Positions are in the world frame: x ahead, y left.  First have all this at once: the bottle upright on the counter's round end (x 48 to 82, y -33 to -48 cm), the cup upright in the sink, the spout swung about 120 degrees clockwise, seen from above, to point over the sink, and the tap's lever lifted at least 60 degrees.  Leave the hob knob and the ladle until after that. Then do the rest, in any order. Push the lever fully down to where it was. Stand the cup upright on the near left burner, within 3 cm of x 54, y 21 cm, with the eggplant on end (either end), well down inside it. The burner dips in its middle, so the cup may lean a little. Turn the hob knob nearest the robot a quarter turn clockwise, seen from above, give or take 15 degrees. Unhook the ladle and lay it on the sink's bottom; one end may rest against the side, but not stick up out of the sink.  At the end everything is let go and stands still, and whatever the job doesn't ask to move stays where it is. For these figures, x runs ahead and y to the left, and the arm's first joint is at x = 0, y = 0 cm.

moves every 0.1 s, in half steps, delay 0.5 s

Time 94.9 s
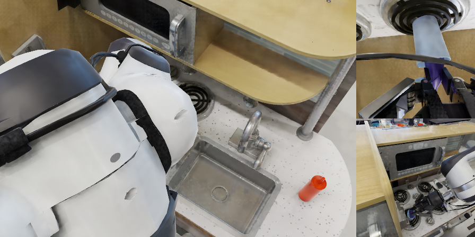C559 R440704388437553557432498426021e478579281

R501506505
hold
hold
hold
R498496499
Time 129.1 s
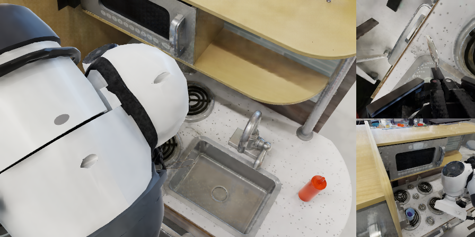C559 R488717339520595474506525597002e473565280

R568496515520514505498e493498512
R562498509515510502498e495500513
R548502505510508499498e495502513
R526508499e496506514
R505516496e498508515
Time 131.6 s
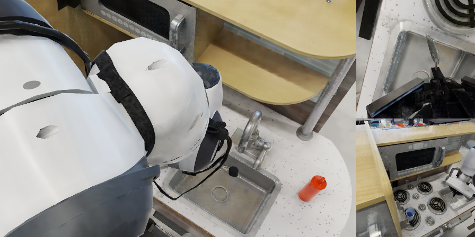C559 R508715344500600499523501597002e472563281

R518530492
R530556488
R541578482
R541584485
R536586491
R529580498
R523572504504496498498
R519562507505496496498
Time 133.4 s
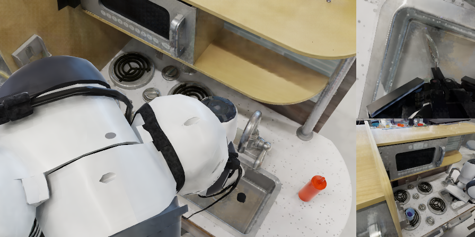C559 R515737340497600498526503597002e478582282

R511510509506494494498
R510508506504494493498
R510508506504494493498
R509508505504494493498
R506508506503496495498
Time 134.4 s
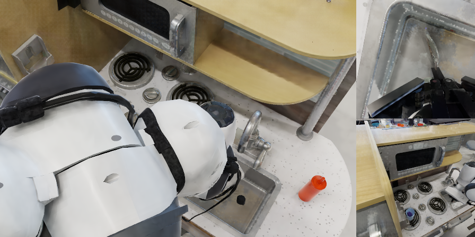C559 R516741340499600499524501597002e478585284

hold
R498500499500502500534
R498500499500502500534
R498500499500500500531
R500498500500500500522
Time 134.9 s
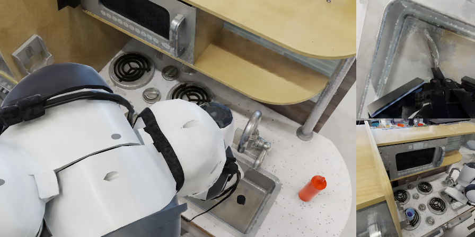C559 R516741341500600499523501597002e477586284

R502496501500500500513
R502496501
R500474500
R498452499
R494410499
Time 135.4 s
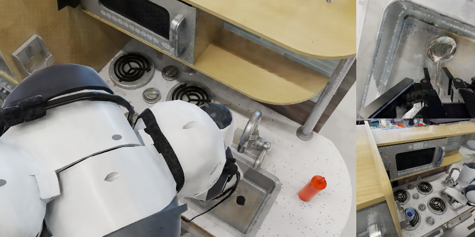C559 R516742341500600499523501597032e478586284

R489372496
R468340491
R451324480497500505500
R448364469493500508529
R437368461493500508529
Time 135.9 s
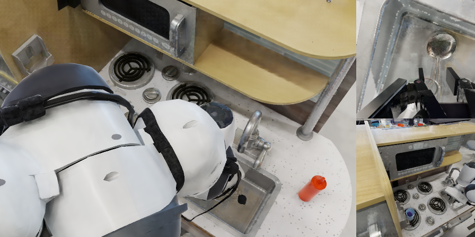C559 R518740342501600500523500597036e477583283

R428370460492502509526
R428380464492502509532
R433388465490502508522
R447418464491502507513
R456448465491502507500
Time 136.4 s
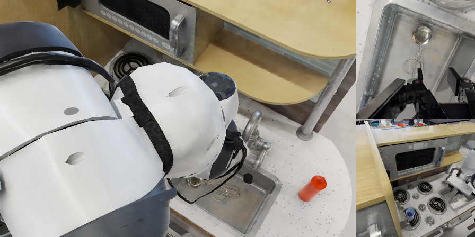C559 R517716345504600503522496597048e474566280

R465470465493502508500
R467482469493502508500
R472486472495502509500
R475484476496502507500
R481484482494500506500
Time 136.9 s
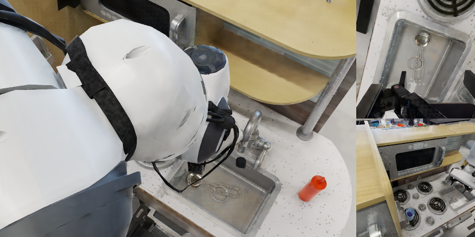C559 R511701344503600502523497597080e469553276

R488484486
R492490493
R497496498
R500502500
R502504501
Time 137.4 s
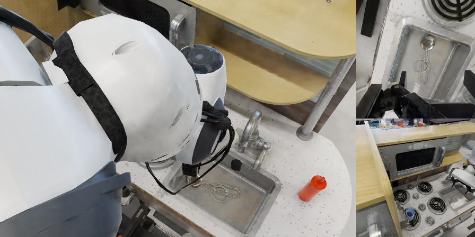C559 R508700341500600501525499597080e467550275

R503506502
R503504502
R503504502
R503504502
R503504502
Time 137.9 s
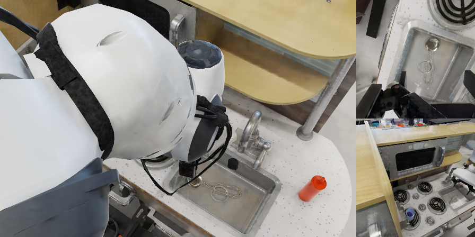C559 R507698340500600499523501597080e466548274

R503504502
R502504504
R502504504
R502504504
R502504504
R502504504
R502504504
R504504505
R503502502
R503502502
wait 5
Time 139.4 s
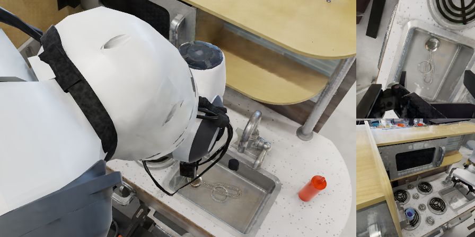C559 R507699341499600499524501597080e467549274

hold
hold
hold
hold
hold
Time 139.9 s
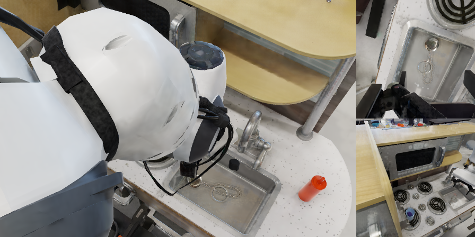C559 R508699341499600499524501597080e467549274

hold
hold
hold
hold
hold
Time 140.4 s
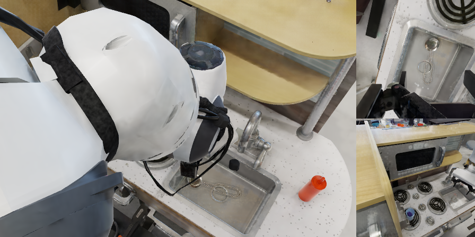C559 R508699341499600499524501597080e467549274

done
